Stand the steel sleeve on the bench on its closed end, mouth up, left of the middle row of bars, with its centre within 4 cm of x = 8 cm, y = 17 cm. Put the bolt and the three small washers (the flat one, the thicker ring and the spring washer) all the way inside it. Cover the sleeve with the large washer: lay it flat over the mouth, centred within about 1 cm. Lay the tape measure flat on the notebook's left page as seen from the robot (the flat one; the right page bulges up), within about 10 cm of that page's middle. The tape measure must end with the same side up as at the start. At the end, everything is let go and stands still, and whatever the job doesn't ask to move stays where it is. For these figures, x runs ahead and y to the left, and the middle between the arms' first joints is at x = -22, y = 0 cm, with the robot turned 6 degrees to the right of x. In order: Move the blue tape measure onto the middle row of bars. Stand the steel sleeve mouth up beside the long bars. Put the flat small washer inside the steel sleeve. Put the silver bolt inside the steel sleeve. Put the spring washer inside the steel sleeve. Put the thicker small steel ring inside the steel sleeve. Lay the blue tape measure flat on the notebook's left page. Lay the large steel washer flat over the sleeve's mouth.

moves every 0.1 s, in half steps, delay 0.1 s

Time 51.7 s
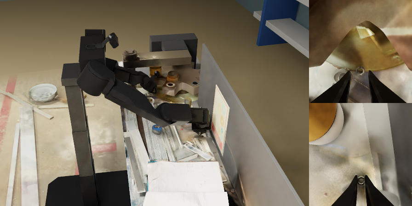C534 R558819645501594535600500497013e509738584 L493814745542584536564501423031e405756746

L506520501
L502512498
L501512496
L501514494
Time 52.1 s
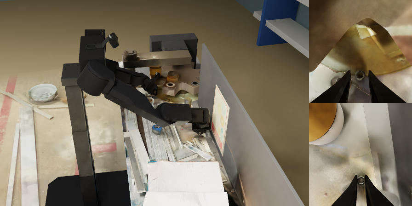C534 R558819645501594535600500497013e509738584 L494816746541584536564501423031e406757745

L499520496
L499516496
L498508498
L496506497
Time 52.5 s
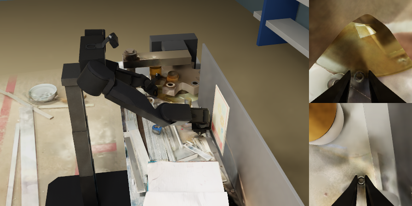C534 R558819645501594535600500497013e509738584 L495818746542584536564501423031e406758744

L498506498
L496506497
L496506497
L496506497
L498506498
L498506498
L498506498498498500469
L498506498498498500469
L496506497498498502482
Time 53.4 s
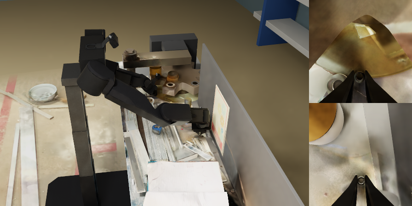C534 R558819645501594535600500497013e509738584 L495818746542583536564500423017e406758744

L495506495498498502484
L496506497498498500484
L496504497498500500484
L496504497
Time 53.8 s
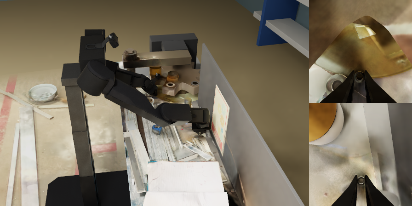C534 R558819645501594535600500497013e509738584 L495818745543583535565499424017e406758744

L496502499
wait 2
L493472493500504500490
L490444486500508498490
L487410466505520493490
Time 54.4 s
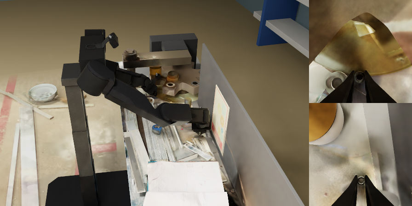C534 R558819645501594535600500497013e509738584 L494816744541585533564498423017e405757745

L483394449507528491490
L479396422503532490490
L479402412504532488490
L478410402502532488490
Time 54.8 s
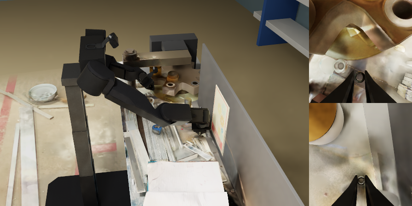C534 R558819645501594535600500497013e509738584 L490798733550581529551499414017e403750751

L475416397501530490490
L478434406501526492490e510500501
L486448415499524494490e515510494
L491454426497518491490
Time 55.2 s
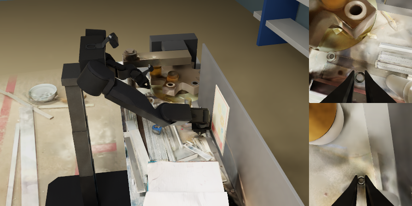C534 R558819645501594535600500497013e509738584 L484787717556580523536501407017e404749752

L498464445497514493490
L505470442497514491490
L506474434501516490490
L501480413497520493490
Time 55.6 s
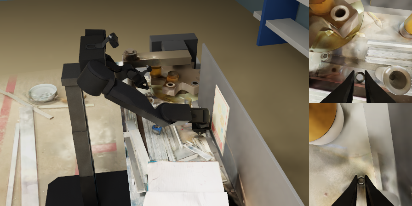C534 R558819645501594535600500497013e509738584 L483783706560578518528501404017e407752750

L503482442497514493490
L508494457497514491490
L514504462499514492490
L510510461501512496490
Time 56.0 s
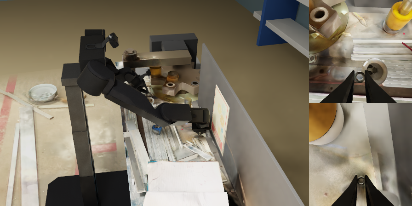C534 R558819645501594535600500497013e509738584 L484783695563577511518499402017e410757745

L511510469501510496490e499518482
L511502481501508494490e496510487
L507506493501504496490
L506510499
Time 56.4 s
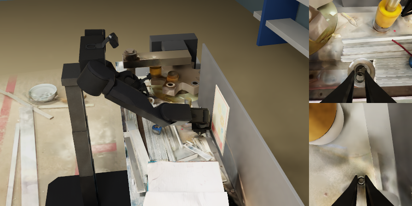C534 R558819645501594535600500497013e509738584 L486785690565575506511499401017e410760743

L504512501502504498490
L504510499
L504510503500504498490
L504512501
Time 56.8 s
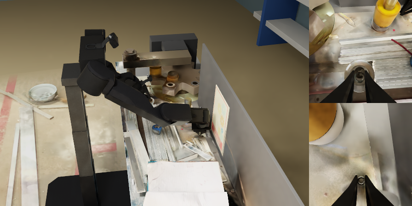C534 R558819645501594535600500497013e509738584 L487788688566575504508498400017e410760743

L503504509
L501498508
L499496506
L499494506
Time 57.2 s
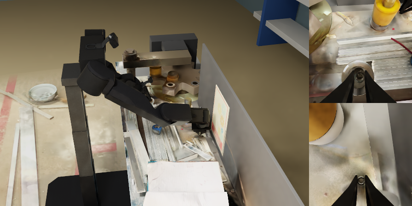C534 R558819645501594535600500497012e509738584 L487790689566575504508499400017e410760743

L499494506
L499494506
L497496504
L500496502
L499498504
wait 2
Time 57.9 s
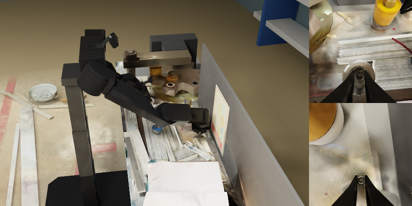C534 R558819645501594535600500497012e509738584 L487789689566575505508499400017e410760743

hold
hold
L500498498500502498514
L500498498500502498508
L498500500500500500507
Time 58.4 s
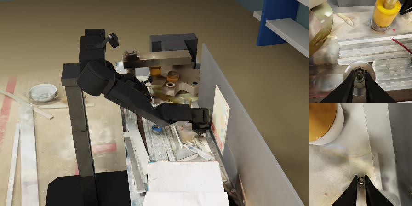C534 R558819645501594535600500497012e509738584 L487789689567574504508499400025e410759743

hold
R493476503506502499490 L496494499
R487450504514504500490 L494486499
R467436519526502500490 L494482499
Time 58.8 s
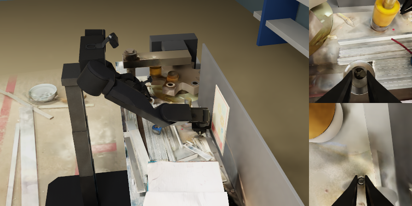C534 R557815645501593536600500496012e507741580 L487788689567575504508499400025e410759743

R452442523521502497490 L494484499
R446444538521498497490 L496486499
R441444544519496497490 L495488503
R443440540517498496490 L495490505
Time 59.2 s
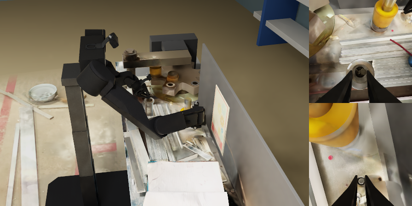C534 R549807648503590543600500494012e500749570 L486785690567574504508499400025e409758744

R438440533517498496490 L493490507
R457462520510498498490 L493494505
R454460524510498499490 L495492505
R450454527510502499490 L497490508
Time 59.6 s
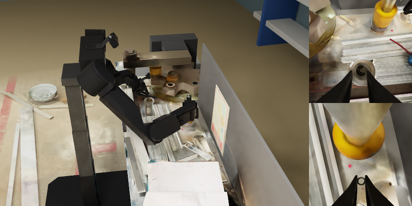C534 R540800652503589546600500493012e494755567 L485784691567574504507499400025e409757746

R432448534514498498490 L497488510502500500500
R448464525512496500490 L497492508
R452462525510498499490 L496492514
R447456529510502499490 L493494519
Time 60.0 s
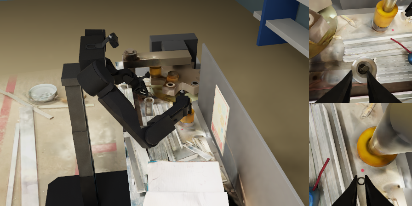C534 R532794656504588548600499492012e490760566 L484782692566575504507500400025e408755747

R427450540514498498490 L490494527
R442464534512496500490 L495496518
R446460538514496500490 L495494518e481488507
R444456536512500500490e490510502 L495494518e476486509
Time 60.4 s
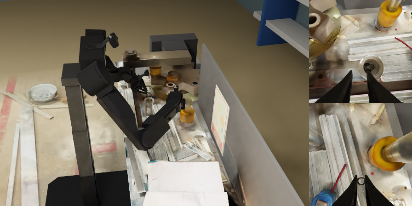C534 R523789660505586551600499491012e486763567 L482782696566575504507500400025e405751751

R425454543514498500490e485514506 L490494525
R437468531510492499490 L497494518
R441474532512496500490 L495498519
R435474541512498500490 L495502523
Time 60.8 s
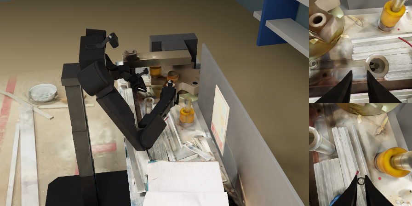C534 R515784666507583556599499489012e484765569 L481781699566575504507499400025e402747753

R415468552514496500490e480518523 L492504537
R436472539512494500490e496506512 L496500526
R443478532509494497490 L496502526
R444484538510500499490 L496504526
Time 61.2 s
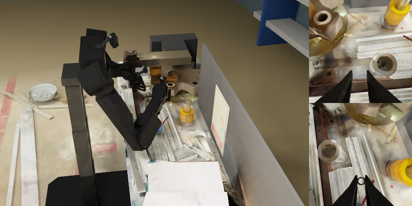C534 R505781672508580559599499489012e481768572 L480782704567575504507499400025e399741756

R419482555514496502490 L492506537e472468512
R433486543510494501490e484514524 L496504526e479482505
R446494538510496501490e489508519 L496508528
R457504534508498499490 L498508530
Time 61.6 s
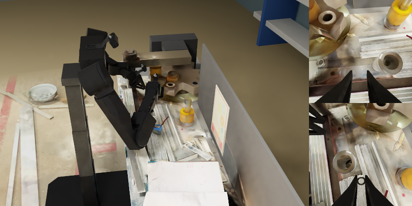C534 R494781681507577563599500489012e477771578 L479782708567574503506498400025e395736758

R456508536506498499490 L494508538
R450508537506498503490 L496508530
R464506523505498505490 L497506520
R480512513 L497508520
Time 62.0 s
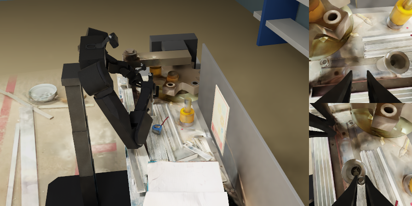C534 R488782687508575566599499490012e475772581 L478782713567574504507499400025e393732760

R488518510 L497508520
R484522510e497502504 L496508526
R482516512e497502504 L497506522e484490500
R486512510 L499506520e484494498
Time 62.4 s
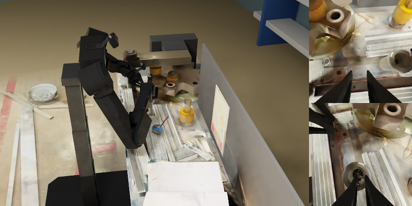C534 R487786688507575566599499490012e474772581 L477782715567574503506499400025e392729761

R495508509 L499508518
R492508511 L500508516
R488508512 L498508516
R489504508 L498506514
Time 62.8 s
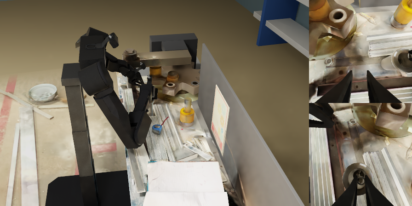C534 R487788690508575566599499490012e474772582 L477783717567574504507499400025e390728761

R489500504 L500506512
R490496502 L501506508
R489496504 L501506508
R489496504 L499506506
R490496502 L499506506
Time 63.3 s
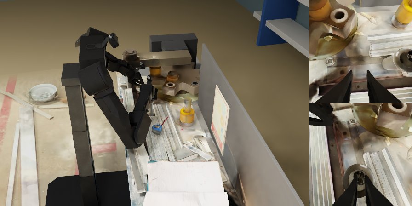C534 R486789690507575566599499490012e474772582 L477783718567574504507500400025e390727762

R494496501 L499504504
R498496502
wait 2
R500498500502500500514
R500498500502500500510
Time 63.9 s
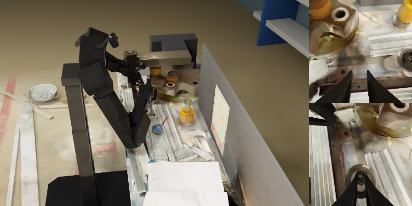C534 R486789690507575566599500490013e474773583 L476783718567575505507500400025e390727762

R500498500500500500508
hold
R499478490502502500500 L506514513498492500500
R499460482502506500500 L510530528498484502500
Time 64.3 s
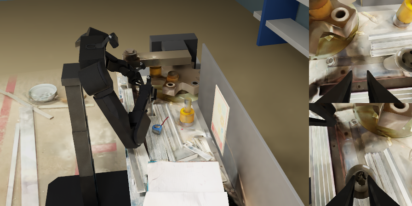C534 R485788690507575566599500490021e473773582 L476784719566575505508500400025e390728761

R500448460504510501500 L515538535500478502500
R503452442502512498500 L519536533498478502500
R506470444502510498500 L521522521498486498500
R509488439502506498517e501494439 L517524523500486500506
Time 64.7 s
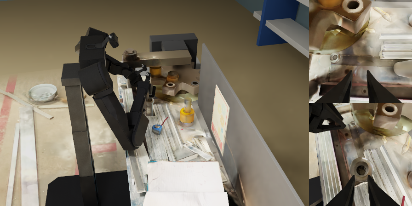C534 R485780682511574566599500483021e472774577 L478792725563576513521500402025e389734758

R513498429500506500517e501490427 L519528525498484500506
R517504414498508500510 L522530526498482500500e502542476
R518512418500508500530 L518532527498482502511
R515520425500506500529 L524526530498480498511
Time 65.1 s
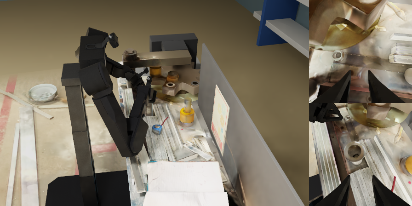C534 R487780669514573567598501479050e470772564 L479798730559578520532500405033e389739755

R518530422498506500517 L523524534500480498507
R514518447 L519514519498488498500
R514520447498504500518 L517516519498490500508
R514522445500502500518 L518520527498486500508
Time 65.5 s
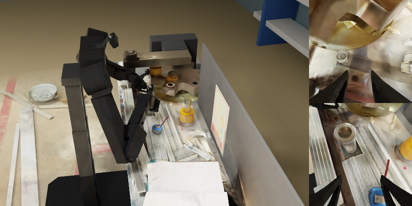C534 R489784659515573567597501477073e467770551 L481803735556579525541500409042e390744752

R519538424496504499510 L522526532498482498505
R517532442494504499500 L515514520500488498500
R515528452496504501500 L515514520498488500500
R516524458 L519514525498488498500
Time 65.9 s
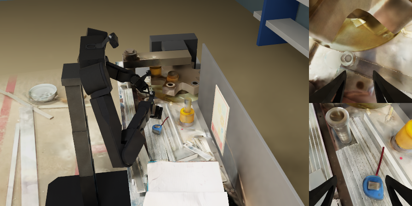C534 R491788650516572567597500476083e464767541 L482808740553580530548501413046e391747750

R519536442496506501500 L518518527498486498500
R521540442493508503500 L515516520498488500500
R513526466496504501500 L515506510498494498500
R512518475 L516504513499494496500
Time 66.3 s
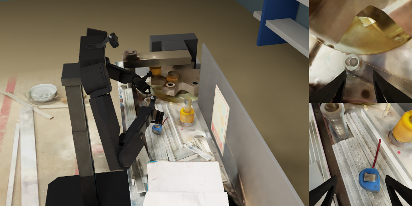C534 R492793643517573567597501475083e462765536 L483812744550580533555501416046e393749749

R513516478 L514508514500494498500
R514520474494504501500 L514510514498494498500
R512520475494504501500 L515506510498494498500
R511518479 L512506512498494498500
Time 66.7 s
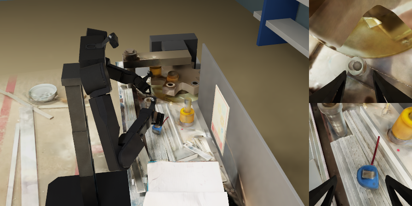C534 R493794641518573566597500474083e462764534 L483814747548580535557501418046e393750748

R511516479 L515504510498494498500
R512518475496504501500 L515504510498494498500
R511516477 L517502507
R509514481 L514498502
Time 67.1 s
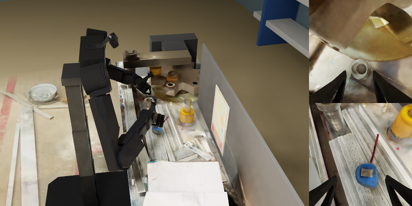C534 R494795640518573566597500474083e461763534 L483816749547581536560501420046e394751748

R508510485 L512494500
R508510487 L512494498
R508510487 L512494498
R508510487 L512494498
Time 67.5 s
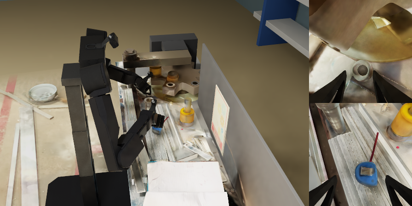C534 R494795639518573566596500474083e461763533 L483816750547581536560501420046e394752748

R506508489 L512494498
R503504494 L509496497
hold
hold
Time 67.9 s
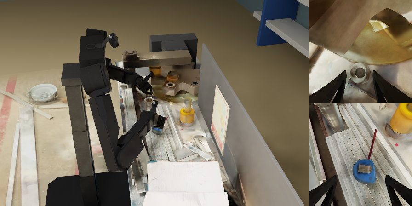C534 R495796638518574565596500473083e461763532 L485816749548580536560500420046e395752747

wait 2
R508520503 L502506500500494500500
R513536508 L504510503500490500500
R515544508 L504514499500492500500
R508526511 L500510502
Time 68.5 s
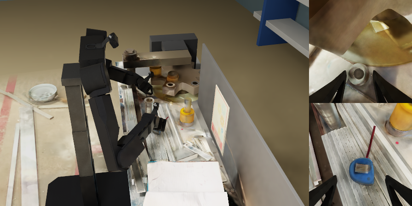C534 R497802637518574565596501471083e461763533 L486817749546580537564499423046e396754746

R503516521 L497508504502496502500
R501514522 L499508504
R498516524 L502508500502496500500
R499514520 L498508500
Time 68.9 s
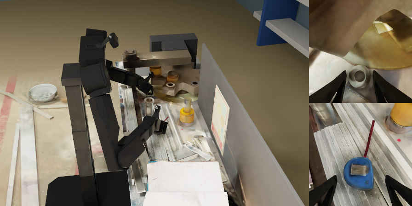C534 R498805639518574565596501471083e461764535 L486817750545580540567499426046e396755745

R501510520 L498510498500498502500
R501510520 L498510500500498502500
R501510522 L500508500500496500500
R499506520 L498508498
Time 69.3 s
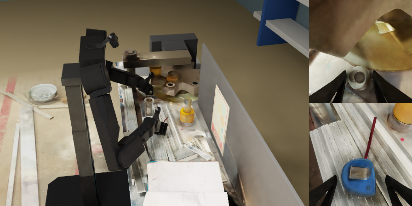C534 R498808640518574564596502471083e461765536 L486818751544580541568499427046e397756744

R500500516 L496508497
R500496514 L496508497
R500496514501498496460 L496508497
R500496514501498496460 L496508497
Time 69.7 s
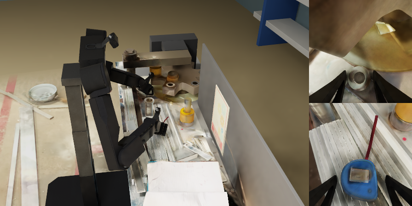C534 R498809640518575564596501471069e461766537 L486818751544580541569499427046e397757743

R500494512502498498460 L496508497
R505494507502500498460 L496508497
R508494503500500498460 L496508497
R506496503500500498460 L496508497
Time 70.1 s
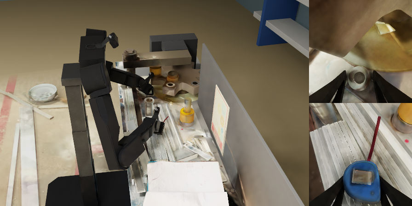C534 R497809642518574565596501472053e461766538 L486818751544580541569499427046e397757743

R504496503 L496508497
L496508497
L496508499
L496508499
L496508499502500502460
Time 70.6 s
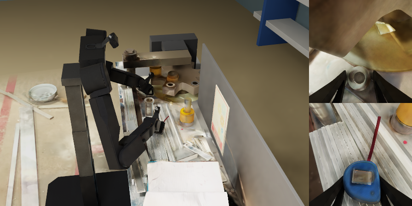C534 R498809642518574565596501472053e462766538 L486818751544580541569499427046e397757743

L496508497500500502460
L499508496500500502465
L496506497500500502465
L496506497500500502465
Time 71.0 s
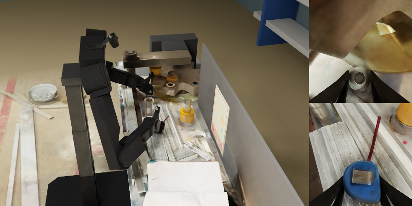C534 R498809642518574565596501472053e462766538 L487818751545579542569499428036e397757743

L494506497
L494506497
L496506497
L496506497
L496506497
R501470496500508500490 L495500491
R503442492500516500490 L494494485
R502420484506520499490 L497488479
R503422468506526499490 L503482478
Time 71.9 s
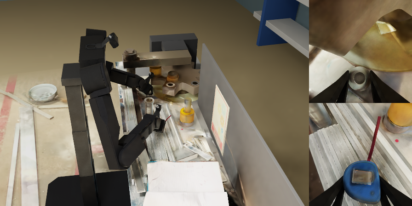C534 R500801640526575561593499463053e460766537 L486818750542580542570501429036e398757743

R497442463504524501490 L505482482
R503452450502524500490 L507476483501506496490
R511454441502526500490 L505468482501506496490
R511456439500524500490 L505466482501506496490
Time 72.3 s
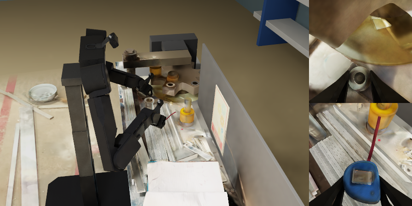C534 R503791632536574557584501446053e455766534 L486817746542581540569500428036e398757743

R509460437500524500490 L505462481503510496490
R512460435502526498490 L503458480503512496490
R512464431500526500490 L503454478503514496490
R513466429498526500490 L500450472503516496490
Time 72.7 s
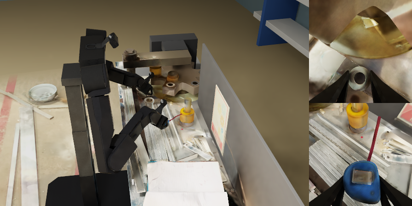C534 R506784620545575549573501431053e450764529 L486811741545581538564500424036e399755745

R515462429500526498490e464488472 L499448465503518496490
R513464427500524498490 L500444460503518496490
R505478450500516500490 L500460474501512496490
R505478450498514500490 L504458474501512494490
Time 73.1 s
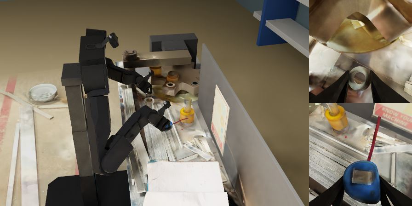C534 R510778609553574541561501421053e446762524 L486805734549581534557500418036e399752748

R509474439500520500490 L504452472503514496490
R511470423498526500490 L506442462503518496490
R504480446498516500490 L508452475501512494490
R503480452500514500490 L516448474501512492490e509490509
